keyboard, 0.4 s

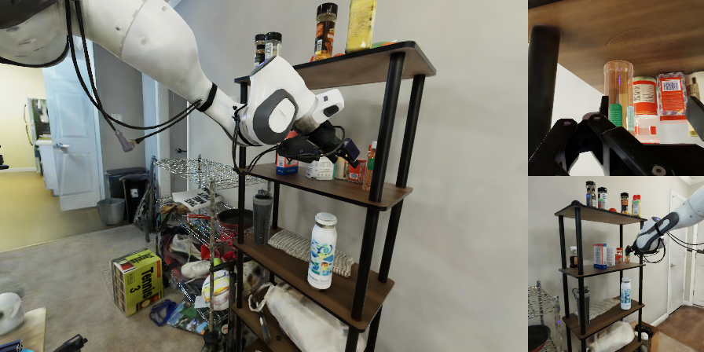R 234 83 601, 71 61 36, -45 -1 89, 72. Camera 167, 1 22 98, 100 -4 0

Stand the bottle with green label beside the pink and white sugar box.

> x1
